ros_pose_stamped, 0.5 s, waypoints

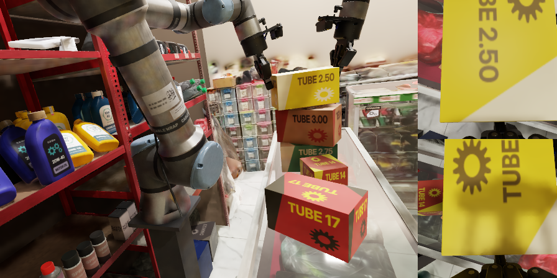R 380 -115 310, -8 26 -96, 96 30 0, 0. L 314 95 310, 8 -26 -96, -95 -31 0, 0. Camera -561 1 405, 89 35 -28, 32 -94 -15
right_pose: {position: {x: 0.3800, y: -0.1152, z: 0.3103}, orientation: {x: -0.588, y: -0.797, z: -0.081, w: 0.109}}
right_gripper: {position: 0.0000}
left_pose: {position: {x: 0.3138, y: 0.0947, z: 0.3096}, orientation: {x: 0.801, y: -0.583, z: 0.108, w: 0.082}}
left_gripper: {position: 0.0000}

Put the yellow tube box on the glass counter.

right_pose: {position: {x: 0.3883, y: -0.1132, z: 0.3488}, orientation: {x: -0.597, y: -0.790, z: -0.085, w: 0.111}}
left_pose: {position: {x: 0.3304, y: 0.0926, z: 0.3477}, orientation: {x: 0.791, y: -0.596, z: 0.110, w: 0.086}}
left_gripper: {position: 0.0003}
